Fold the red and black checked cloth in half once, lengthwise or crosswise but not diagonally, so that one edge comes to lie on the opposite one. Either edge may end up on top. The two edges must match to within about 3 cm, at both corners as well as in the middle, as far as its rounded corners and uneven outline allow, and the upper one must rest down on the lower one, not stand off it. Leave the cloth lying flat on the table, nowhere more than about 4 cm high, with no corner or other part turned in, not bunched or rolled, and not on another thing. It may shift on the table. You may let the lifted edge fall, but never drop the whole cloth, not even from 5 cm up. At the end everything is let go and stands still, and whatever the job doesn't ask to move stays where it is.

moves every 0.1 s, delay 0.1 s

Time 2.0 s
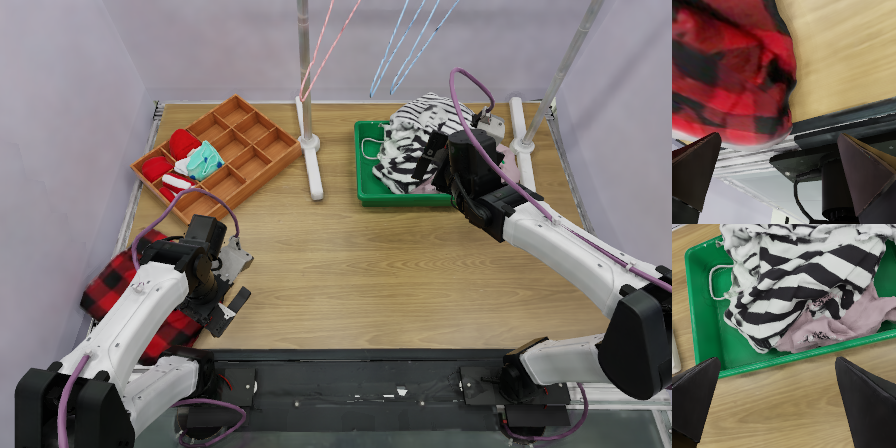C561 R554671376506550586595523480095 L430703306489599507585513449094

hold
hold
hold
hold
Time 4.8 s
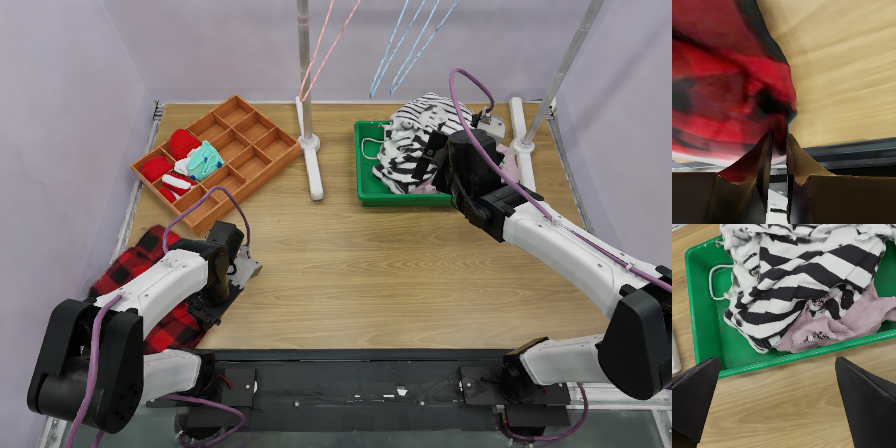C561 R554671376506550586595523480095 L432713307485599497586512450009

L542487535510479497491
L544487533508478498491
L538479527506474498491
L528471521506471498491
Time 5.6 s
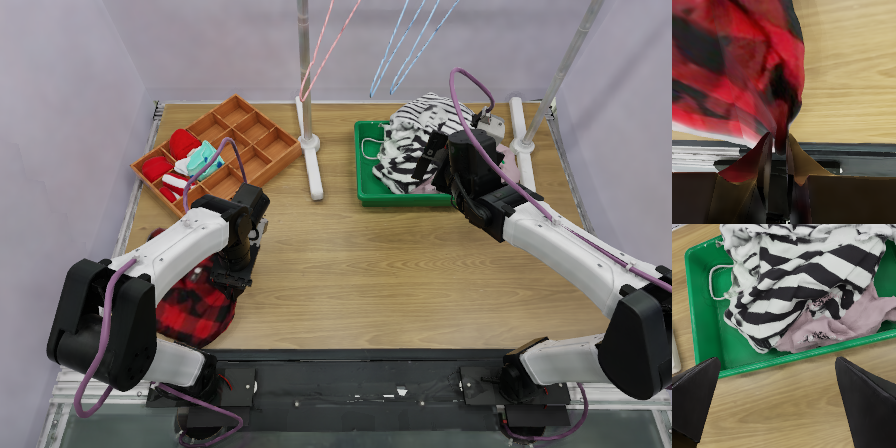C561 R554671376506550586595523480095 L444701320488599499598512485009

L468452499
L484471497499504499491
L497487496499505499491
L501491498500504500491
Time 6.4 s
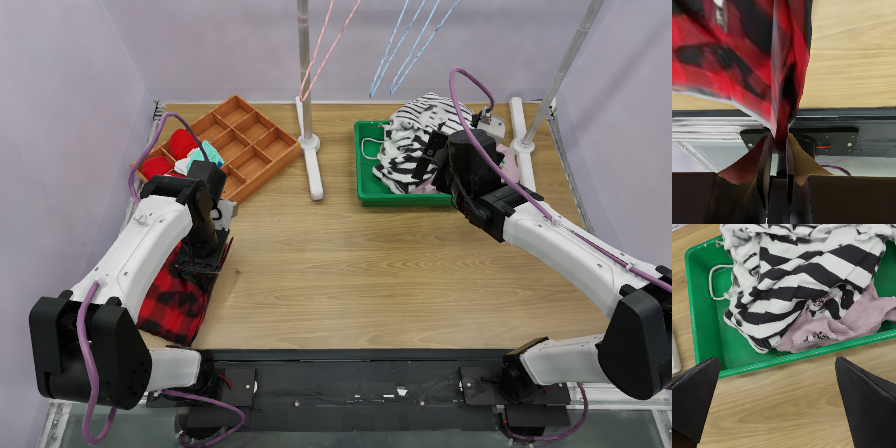C561 R554671376506550586595523480095 L435688319491600498599509487009

L500496504
L500497504
L500499504
L500500504
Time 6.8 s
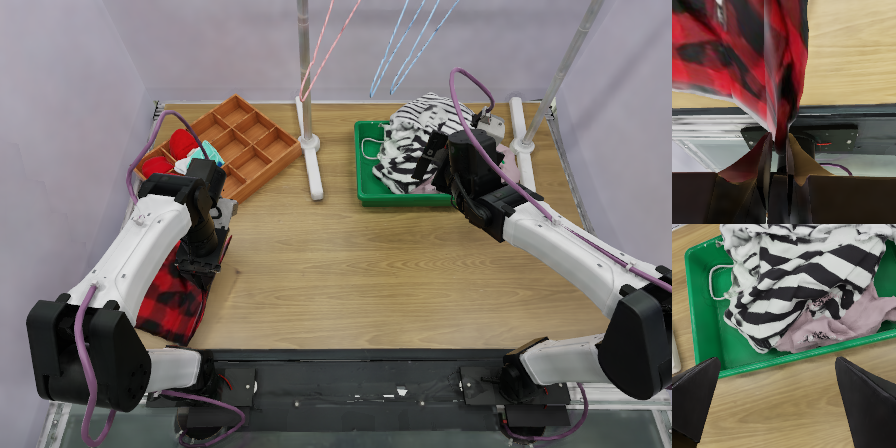C561 R554671376506550586595523480095 L435687319491600499599509487009

L500500504
L499500504
L485488506501507499491
L471475509501514498491
L459472511500513497491
L456477510499511496491
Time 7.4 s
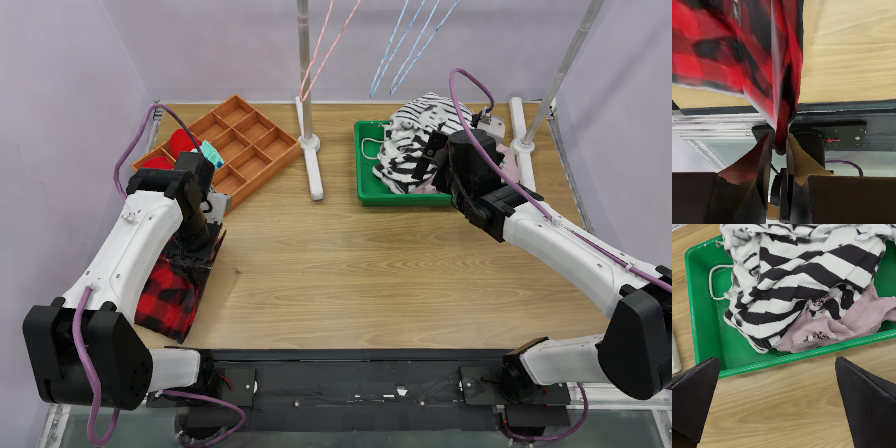C561 R554671376506550586595523480095 L432684321491600500598509484009

L463487510499510496491
L463496512498509495491
L463502512498508494491
L466504512498506494491
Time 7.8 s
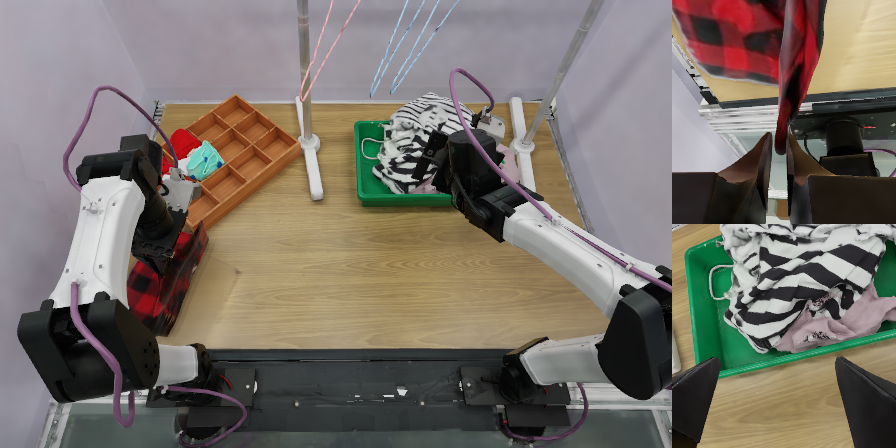C561 R554671376506550586595523480095 L418676323491600501598509480009

L465511512499505494491
L465516513499505494491
L464518512499504494491
L463523513500504495491
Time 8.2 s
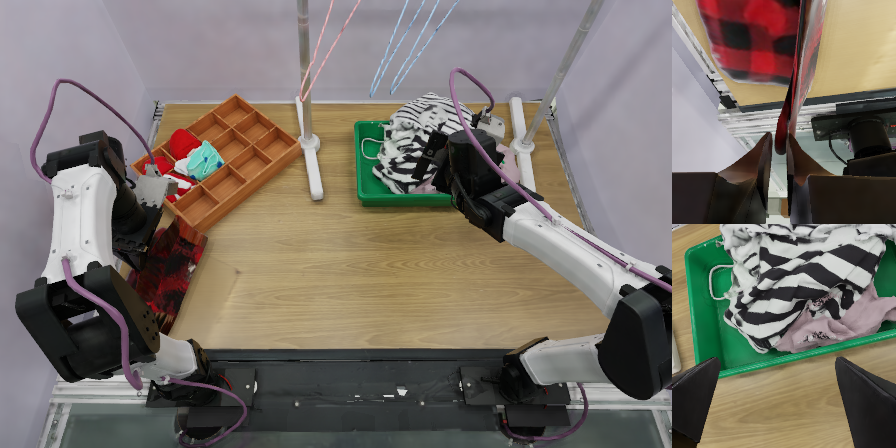C561 R554671376506550586595523480095 L407677326495600499597505478009

L466524513501504496491
L469524512501504497491
L479519510501503497491
L483518509502503497491
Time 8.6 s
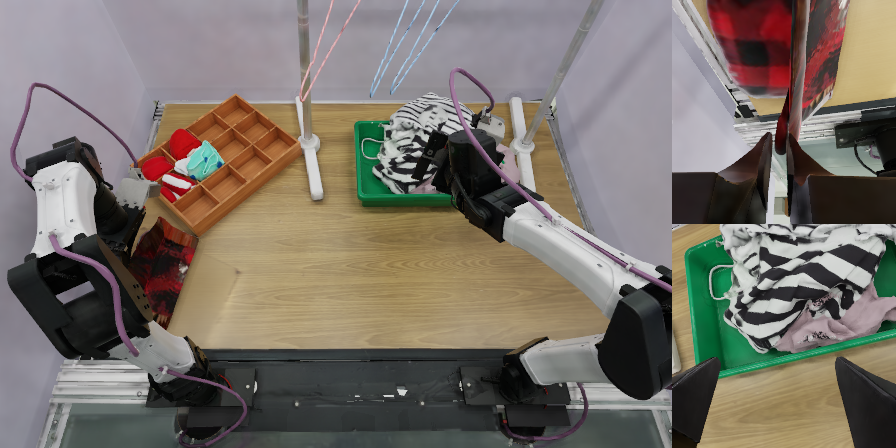C561 R554671376506550586595523480095 L395684328498600497597502477009

L487517508502502497491
L487518507502502498491
L489519507501501497491
L491518506501501497491
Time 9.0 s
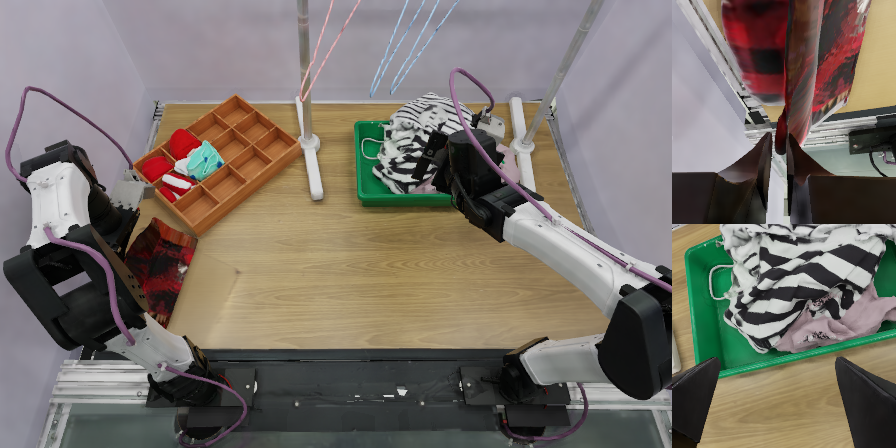C561 R554671376506550586595523480095 L391686330497600498597502475009

L492518505501500497491
L493517504501500497491
L493517503501500497491
L494517503501500497491
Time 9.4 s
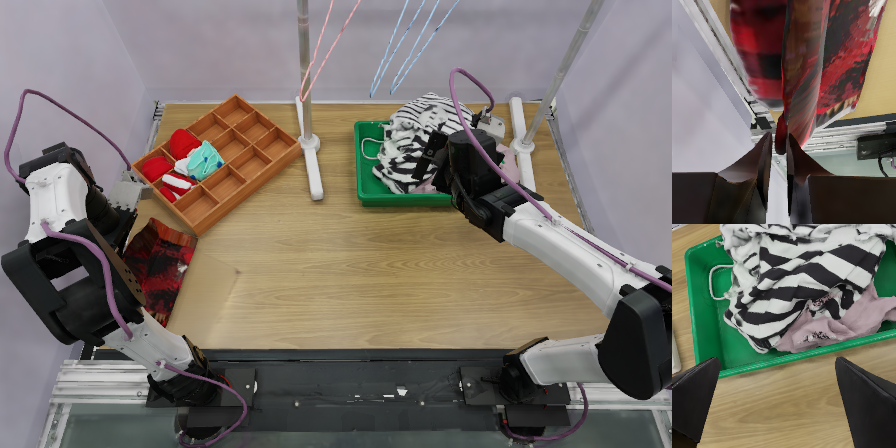C561 R554671376506550586595523480095 L388689331497600498597502475009

L496516502500500497491
L498514501500500496491
L500513500500500496491
L500512499500500496491
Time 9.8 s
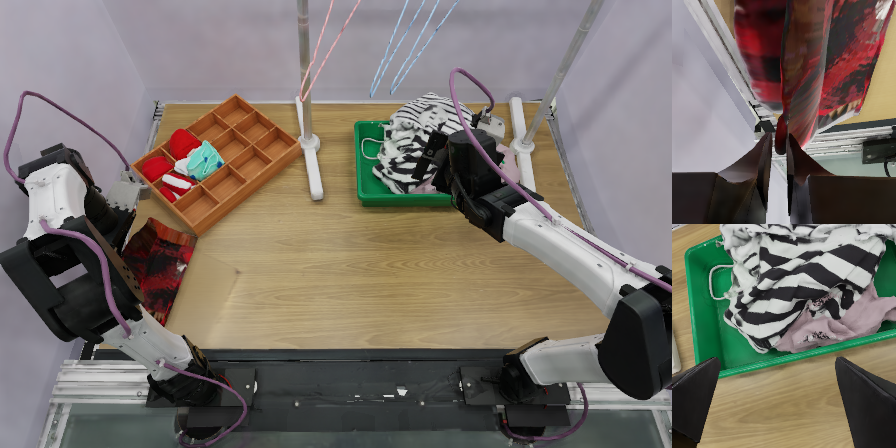C561 R554671376506550586595523480095 L387690332497600499597503474009

L501511499500500496491
L501511499500499496491
L502511499499499496491
L503509499499500497491
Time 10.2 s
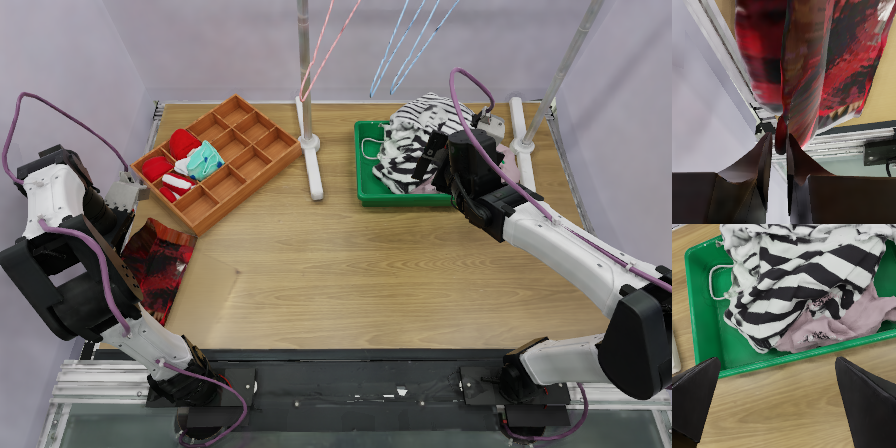C561 R554671376506550586595523480095 L386691332498600499597502475009

L504506499
L503503499
L502500499
hold
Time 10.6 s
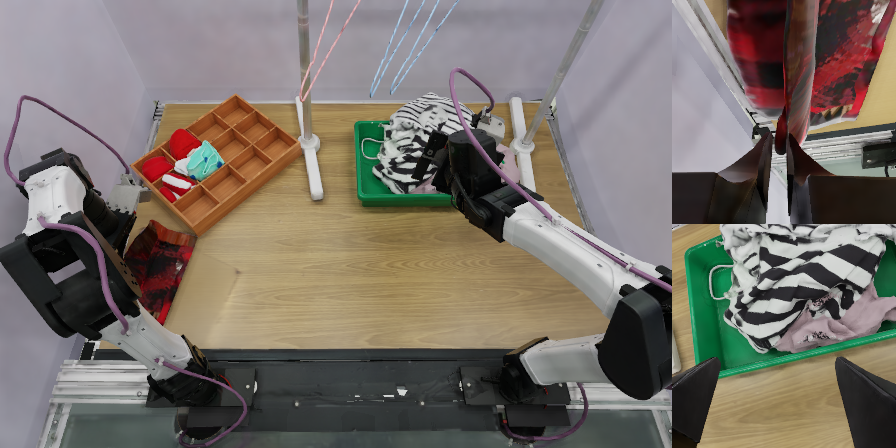C561 R554671376506550586595523480095 L387693332500600499597500475009

hold
L501500499500500500526
L501500499500500500526
L501499499500500500523
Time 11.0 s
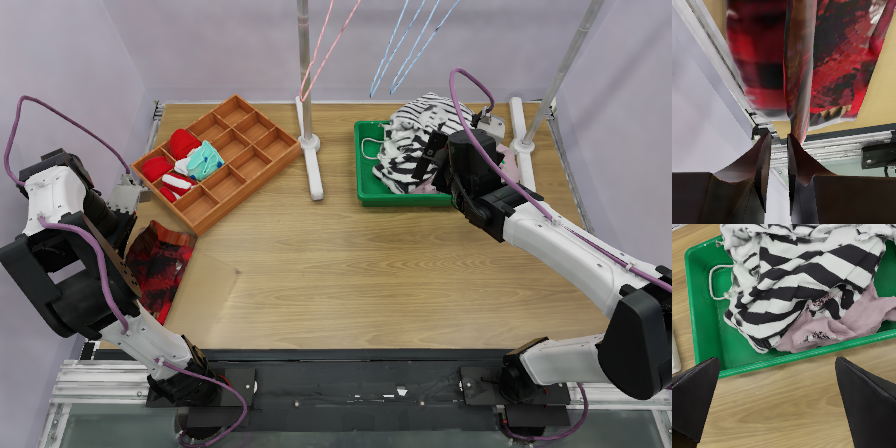C561 R554671376506550586595523480095 L387693332500600499597499475011

L501499498
L501499498
L500499498
L500499498
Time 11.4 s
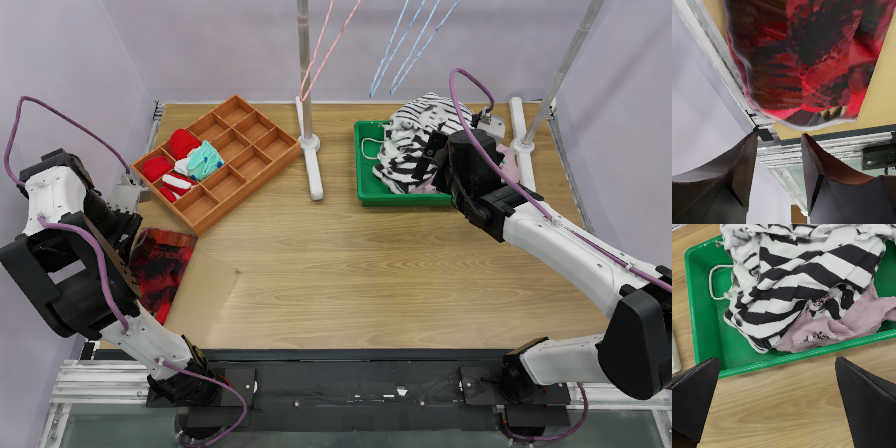C561 R554671376506550586595523480095 L387693332500600499597499475034

L505480500507500499530
L509462502515500497530
L518445506523500495540
L525435509527500494532
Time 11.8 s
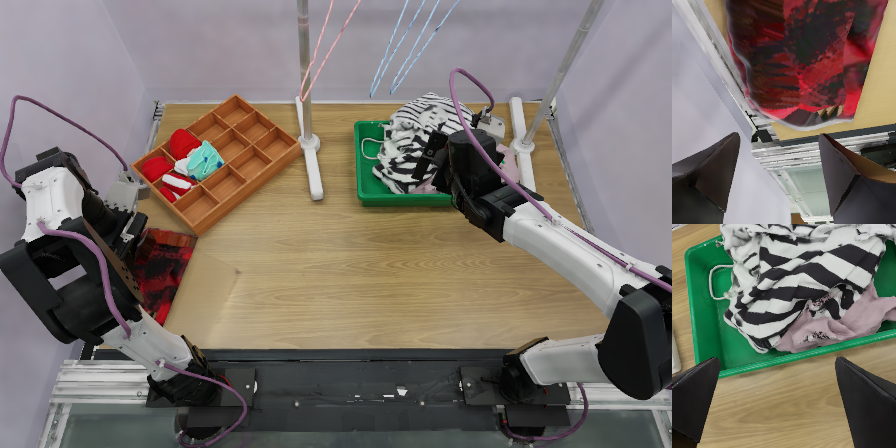C561 R554671376506550586595523480095 L388689332501600506597500475066

L533436515528500492525
L537441519527501491509
L528461514519500492500
L518476511511499494500
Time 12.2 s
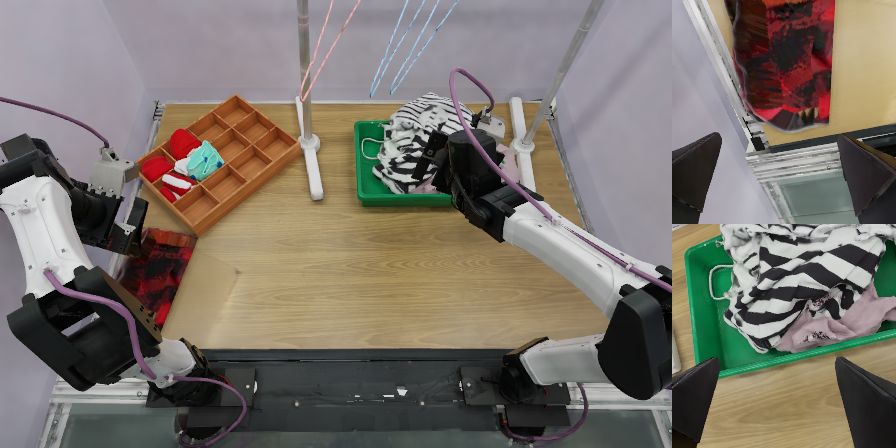C561 R554671376506550586595523480095 L396672334506595531596503474093

L510488509505499495500
L505493508503499496500
L503492508503499498500
L502493508503498498500
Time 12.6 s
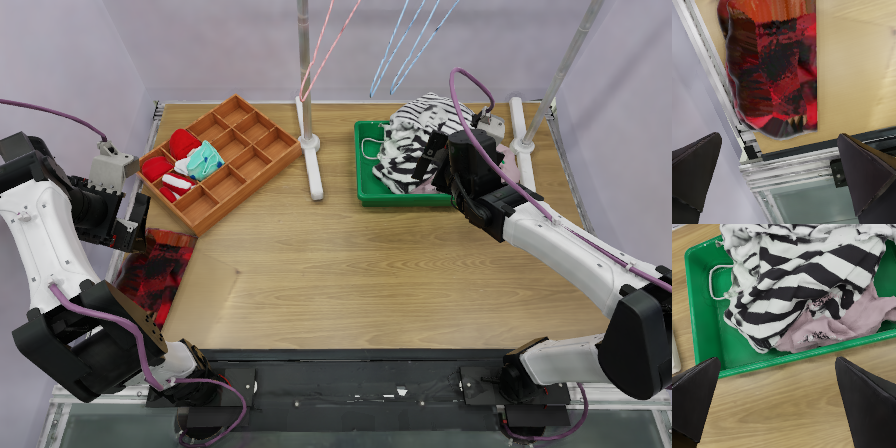C561 R554671376506550586595523480095 L399669335509593536596501473093

L501494507
L501497504
hold
hold
